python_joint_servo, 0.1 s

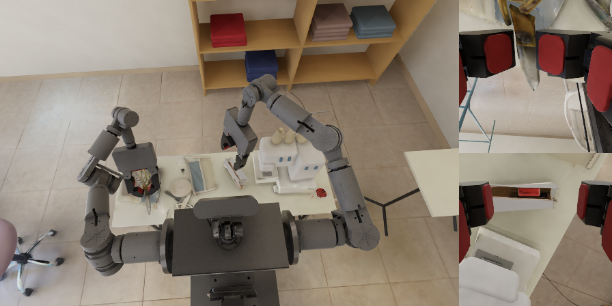R joints 20 104 145 32 -39 83 -78, 422 -36 214, 0 15 -99, 90 42 6, 106. L joints -151 -69 141 -68 -77 125 -52, 306 405 77, -50 -4 -87, 9 -100 0, 3. Camera -104 -7 1280, 46 -2 -89, -7 -100 -2
right.servo_j([0.350, 1.808, 2.534, 0.566, -0.688, 1.441, -1.361])
right.gripper.move(0.106)
left.servo_j([-2.634, -1.210, 2.466, -1.194, -1.335, 2.179, -0.904])
left.gripper.move(0.003)

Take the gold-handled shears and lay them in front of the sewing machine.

right.servo_j([0.347, 1.798, 2.537, 0.575, -0.674, 1.432, -1.326])
left.servo_j([-2.637, -1.194, 2.449, -1.177, -1.350, 2.170, -0.910])
left.gripper.move(0.000)
